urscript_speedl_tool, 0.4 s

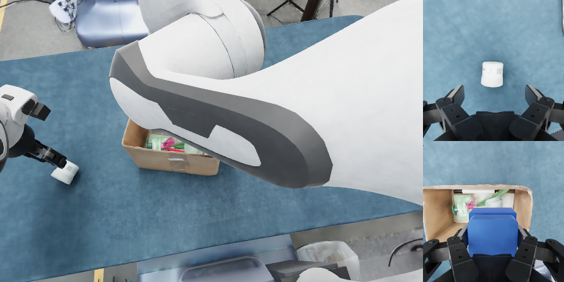R -44 506 289, 0 100 -1, 99 0 -14, 61. L -389 617 213, -1 100 2, 94 2 -34, 85. Camera 758, 1 92 39, 100 -1 0

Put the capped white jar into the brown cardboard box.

speedl(in_tool([-0.002, -0.001, -0.001, 0.01, 0.00, 0.00]), a=5) # right
rq_move(192) # right
speedl(in_tool([0.000, 0.002, 0.005, 0.00, -0.01, 0.01]), a=5) # left
rq_move(0) # left
